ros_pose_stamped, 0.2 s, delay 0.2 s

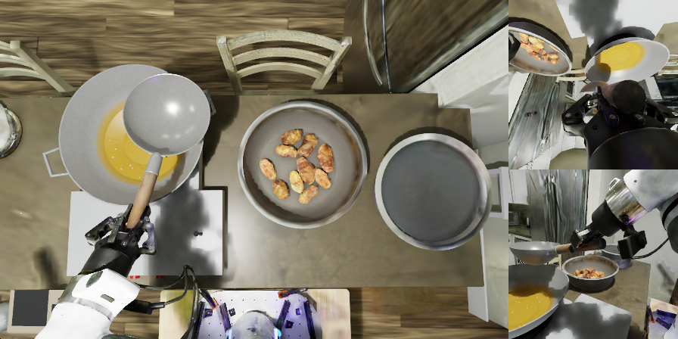R 431 236 364, 72 -12 -69, 16 99 -1, 31. Camera 454 -13 1011, 10 1 -99, -1 -100 -1
pose: {position: {x: 0.4308, y: 0.2356, z: 0.3639}, orientation: {x: 0.070, y: 0.915, z: -0.035, w: 0.395}}
gripper: {position: 0.0307}

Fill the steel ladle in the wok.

pose: {position: {x: 0.4252, y: 0.2946, z: 0.3225}, orientation: {x: 0.003, y: 0.928, z: -0.007, w: 0.372}}
gripper: {position: 0.0002}
